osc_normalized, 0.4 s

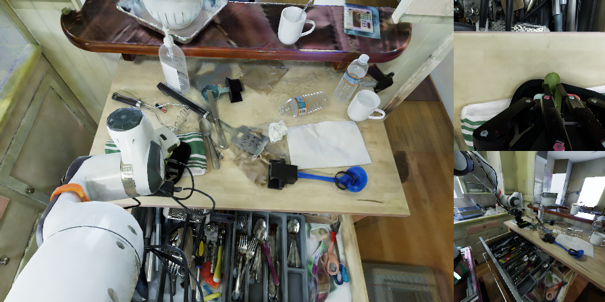R 585 108 39, 0 -1 -100, -5 100 -1, 13. Camera 309 -111 802, 46 3 -89, 9 -100 1

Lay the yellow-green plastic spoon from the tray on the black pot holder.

[-0.001, -0.003, 0.003, 0.000, 0.000, 0.000, 1.00]
